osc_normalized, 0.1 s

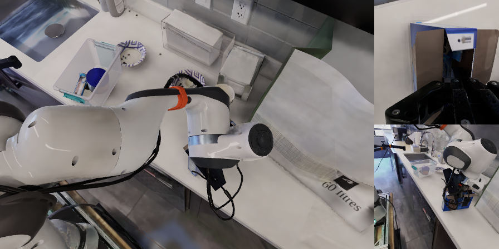R 492 -141 132, 6 41 -91, 14 90 41, 4. Camera 201 -308 949, 35 29 -89, 66 -75 1

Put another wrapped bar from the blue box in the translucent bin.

[-0.001, -0.002, -0.006, -0.004, 0.000, -0.001, 0.89]
